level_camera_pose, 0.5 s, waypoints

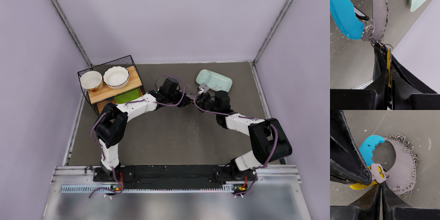R 133 850 526, -68 34 65, 69 -3 73, 3. L 110 819 516, 62 66 42, 36 -72 59, 4. Camera 960, -3 87 49, 100 3 0
R533712381432534565569497573003 L527705379562566542536428559004

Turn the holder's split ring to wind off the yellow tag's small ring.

R534714380430516569570500571000 L524707380574559532530428563000
